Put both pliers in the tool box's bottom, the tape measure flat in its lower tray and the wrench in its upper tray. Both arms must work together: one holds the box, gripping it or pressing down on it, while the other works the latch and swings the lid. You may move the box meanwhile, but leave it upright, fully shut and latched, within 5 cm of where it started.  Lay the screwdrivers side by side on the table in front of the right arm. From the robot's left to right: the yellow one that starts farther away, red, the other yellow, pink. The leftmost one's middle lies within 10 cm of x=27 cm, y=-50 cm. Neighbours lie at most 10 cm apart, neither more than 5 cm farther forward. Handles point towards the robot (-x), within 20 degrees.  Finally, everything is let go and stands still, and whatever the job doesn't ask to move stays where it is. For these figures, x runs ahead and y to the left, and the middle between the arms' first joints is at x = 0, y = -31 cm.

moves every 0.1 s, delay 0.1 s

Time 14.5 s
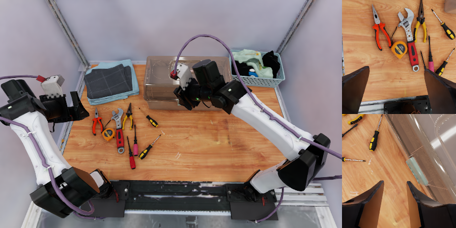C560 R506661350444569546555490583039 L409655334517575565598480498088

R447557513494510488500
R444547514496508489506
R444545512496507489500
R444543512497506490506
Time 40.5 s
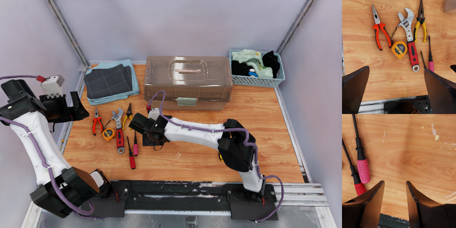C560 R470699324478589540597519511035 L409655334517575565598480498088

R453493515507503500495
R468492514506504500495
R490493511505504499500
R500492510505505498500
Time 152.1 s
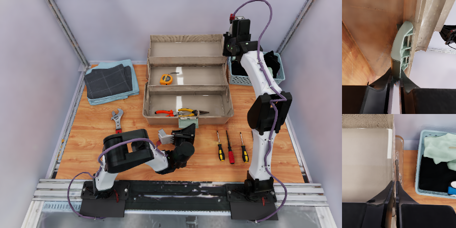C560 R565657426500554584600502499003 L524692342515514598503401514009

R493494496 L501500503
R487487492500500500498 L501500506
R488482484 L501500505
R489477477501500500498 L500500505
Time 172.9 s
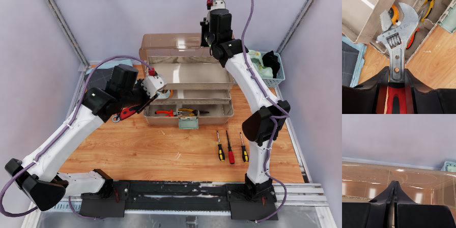C560 R534628417488529595599502511000 L483649349552568552545530416026

R498505498 L590442525521552492490
R498505498 L582443531521544491490
R498505498 L575446536521536490490
R499505498 L557456535518526489490
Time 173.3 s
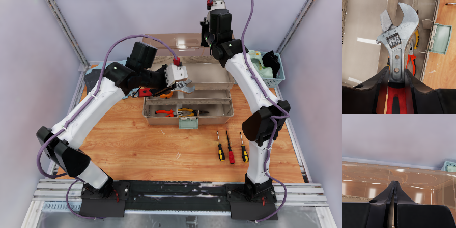C560 R534628417488529595599502511000 L504643360570565531509535407026

R499505498 L542464534516518489490
R499505498 L529473532513512490490
R498505498 L522475533512509490490
R498505498 L520474540513506490490
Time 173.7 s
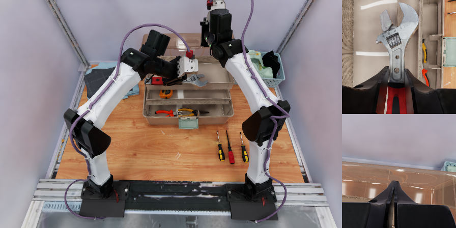C560 R534628417488529595599502511000 L512645369573564523499535407026

R498505498 L520474543513505490490
R498505498 L521471538514505489490
R499505498 L521468531514505489490
R499506498 L518464518514505489490
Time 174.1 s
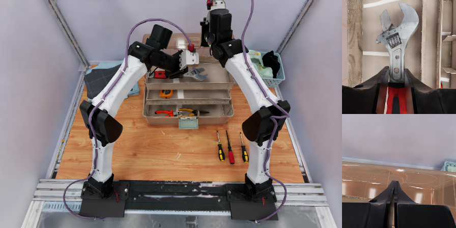C560 R534628417488529595599502511000 L514650381573564524500536407026

R498505498 L517459510514506489490
R498506498 L516457505514506488490
R499505498 L515456505514506488490
R498505498 L515458506514505489490
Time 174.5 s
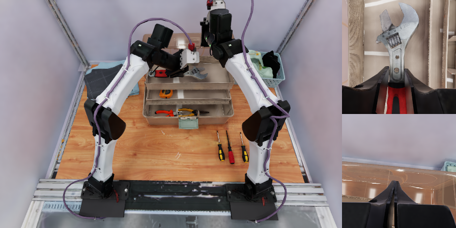C560 R534628417488529595599502511000 L514650382573564524499535406026

R499505498 L515458506514505489490
R498505498 L514459507514504489490
R498505498 L513464507513504490490
R498506498 L510471507511502492490
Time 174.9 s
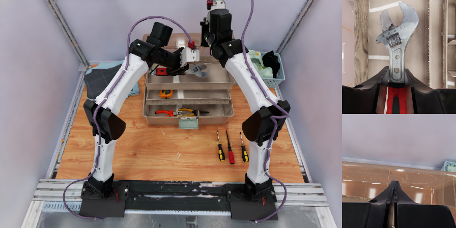C560 R534628417488529595599503511000 L516646382576560524498539408026

R498505498 L507475506510501494490
R498505498 L504479505508500496490
R498505498 L501482503506500497490
R498505498 L499486501504499498490
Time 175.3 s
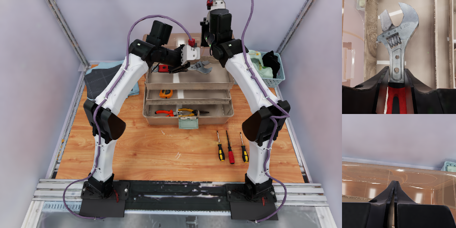C560 R534628417488529595599503511000 L518643384579556526499544410026

R498505498 L499489500503499499490
R498505498 L499493499
R499505498 L499498500
R499505498 L499504501
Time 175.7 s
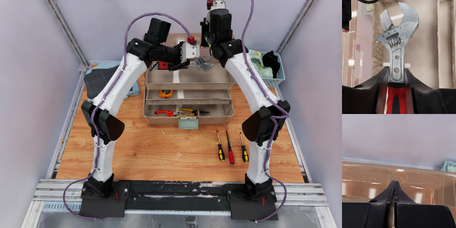C560 R534628417488529595599503511000 L518638384580553528500547412026

R498505498 L500506501
R499505498 L500506501
R499505498 L500506501
R498505498 L499506501
R498505498 L500506501
R498505498 L500506501
R498505498 L500506501
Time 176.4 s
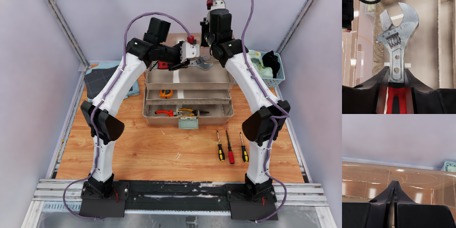C560 R534628417488529595599503511000 L518638384580553529500548412026

R498505498 L500505500
R499505498 L500505500
R498505498 L501505500
R498506498 L503506505501501499490
R498505498 L505507511504501497490
R499505498 L505518514503501497490
R499506498 L503528515
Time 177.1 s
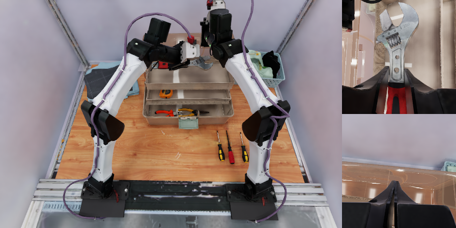C560 R534628417488529595599503511000 L519641386580552530500548413026

R498505498 L500531512501501499490
R498506498 L499527510501501499490
R498505498 L497516511503501498490
R498506498 L496510512504501497490
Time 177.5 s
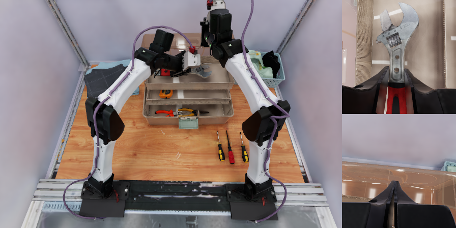C560 R534628417488529595599503511000 L519654388578556527499545410026

R499505498 L496509511503501497490
R498506498 L496511509
R499505498 L497507505
R498505498 L498504503
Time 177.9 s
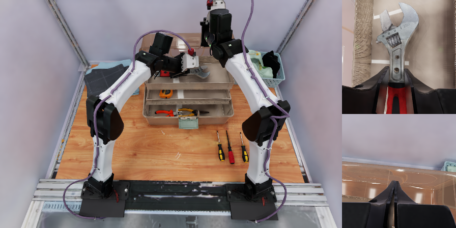C560 R534628417488529595599503511000 L519658390578555529501546411026

R498505498 L498501501
R498505498 L498500500
R499505498 L497501500500502499514
R498505498 L497501500500502499512
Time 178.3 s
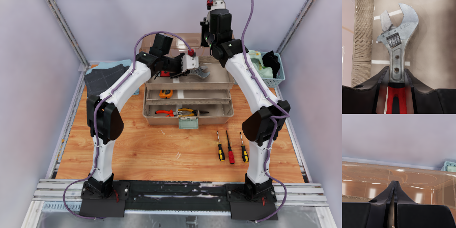C560 R534628417488529595599503511000 L519658391579554529500547412026

R498505498 L497501500500502499511
R498505498 L495506497497500501500
R499505498 L495514495494500503500
R498505498 L497520494493499504500
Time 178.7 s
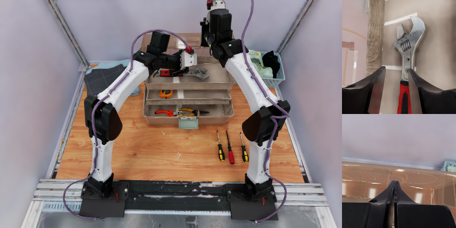C560 R534628417488529595599503511000 L519652392582548531501552415038

R498505498 L497521495493499504500
R499505498 L497520495493499504500
R498505498 L498515496495499504500
R499505498 L499510499497499503500
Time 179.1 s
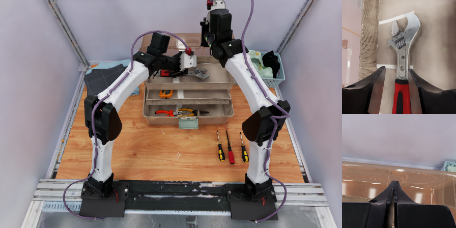C560 R534628417488529595599503511000 L518655391581552528500549413038

R498505498 L500507501
R498505498 L501505503
R498506498 L501503504
R498505498 L501502504
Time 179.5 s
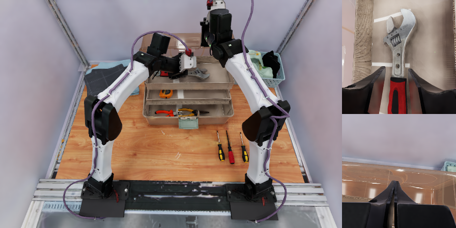C560 R534628417488529595599503511000 L517657390580553528499547412038

R499505498 L501502504
R498505498 L502501503
R498505498 L502500503
R498505498 L502498502
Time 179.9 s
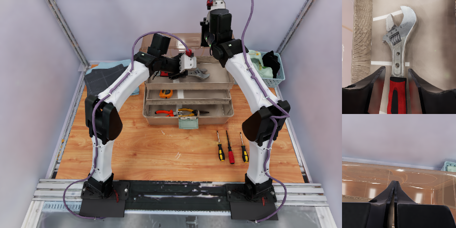C560 R534628417488529595599503511000 L517658391579554528499546411038

R499505498 L501496502
R498505498 L501496501
R498505498 L500496501
R498505498 L501497500
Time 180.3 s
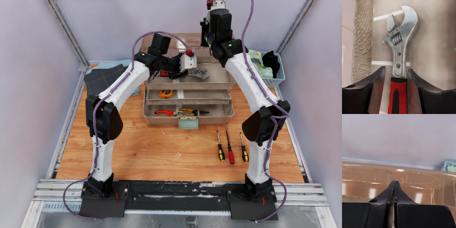C560 R534628417488529595599503511000 L518658391579554528500547412038

R499505498
R499505498
R499505498 L498497494498500501500
R499506498 L495496488495499502500
R498505498 L496483482495499502500
R498505498 L496471477496499502500
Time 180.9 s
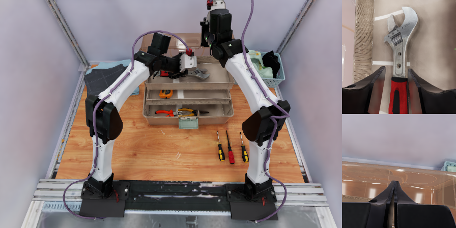C560 R534628417488529595599503511000 L517657390579555528499546411038

R498505498 L498456475499499500500
R499505498 L501447473502498498500
R498505498 L498446458500497496500
R498505498 L493443443499496494500
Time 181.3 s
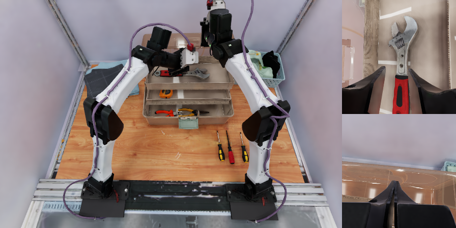C560 R534628417488529595599503511000 L518647387579554529500547412038

R499505498 L492437434497493486500
R499505498 L493437432495490479500
R498505498 L495456445488485471505
R498505498 L497476459483481465505
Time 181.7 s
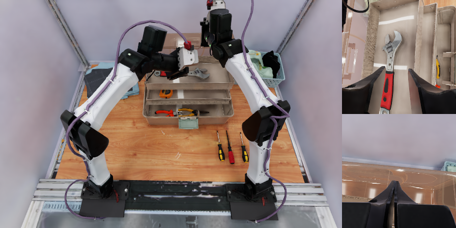C560 R534628417488529595599503511000 L516630367584544533512544411038

R499505498 L496498472476477461508
R498505498 L497507480472474458505
R499505498 L496505483471472453508
R499505498 L495500483472470449505
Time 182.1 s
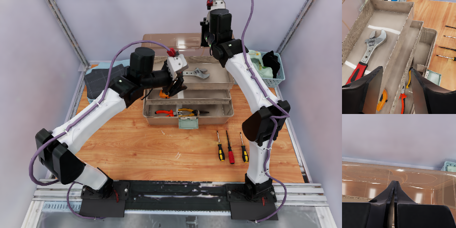C560 R534628417488529595599503511000 L513639357585529543542511410047

R498505498 L491500481472468445509
R499505498 L489500481471466442506
R498505498 L486503482470465441510
R499505498 L483505483470463440506
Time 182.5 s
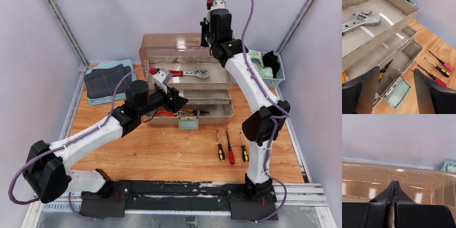C560 R534628417488529595599503511000 L512650349577512562562464430057

R499505498 L481510483469463440510
R498505498 L478514482469462440506
R498505498 L478520481468463442509
R498505498 L478526480468463444506
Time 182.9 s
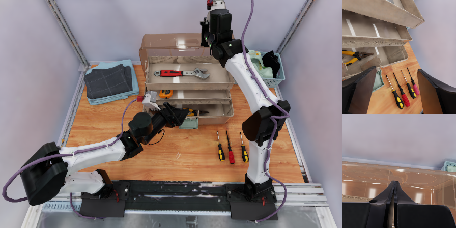C560 R534628417488529595599503511000 L511660339558504582551421467068

R499505498 L483532479470467450509
R498505498 L487537478472471456506
R499505498 L491532483478477463506
R499505498 L495528487484481469500
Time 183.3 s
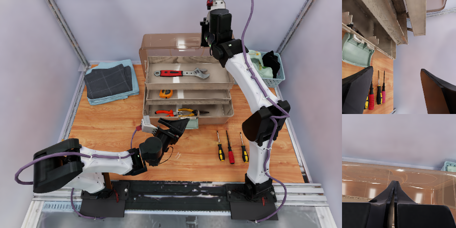C560 R534628417488529595599503511000 L513670330540509591519402501077

R498505498 L496532496490485479500
R498505498 L498536501494488487500
R498505498 L498541507496491495500
R499505498 L498543509497492500500
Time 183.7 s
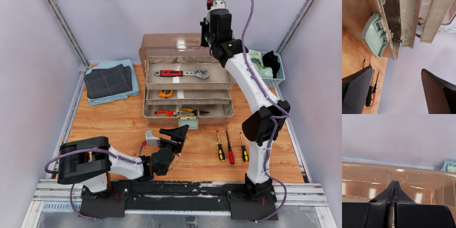C560 R534628417488529595599503511000 L515683329532513594508401512079

R499505498 L497528516499491500500
R498505498 L497512524500489498500
R498505498 L495499531501488495500
R498505498 L493495535502487495500
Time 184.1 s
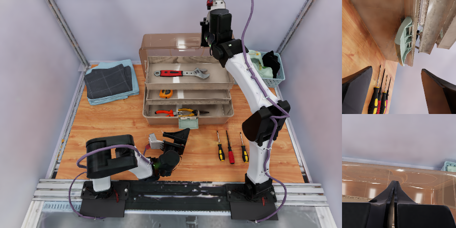C560 R534628417488529595599503511000 L516690333527515595508401514079

R498505498 L491502530501489498500
R499505498 L491508524500490500500
R499505498 L492506515500493501500
R499505498 L492504508500495500500
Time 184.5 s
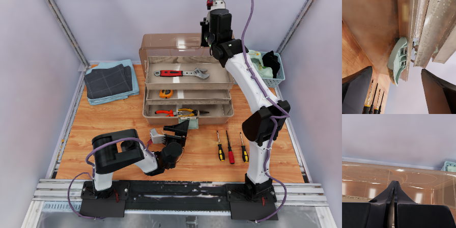C560 R534628417488529595599503511000 L516691341520514597505401514079

R499505498 L492503504500496500500
R498505498 L492502503500496500500
R498505498 L492503503500496501500
R498505498 L492503503500496501500
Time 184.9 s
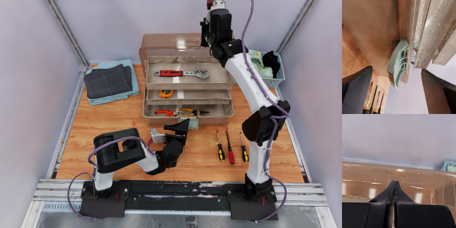C560 R534628417488529595599503511000 L516691341519514597505401514079

R499505498 L492503503500496501460
R498505498 L494503502500497501460
R499505498 L495502501500498501460
R499505498 L497502500500499501460
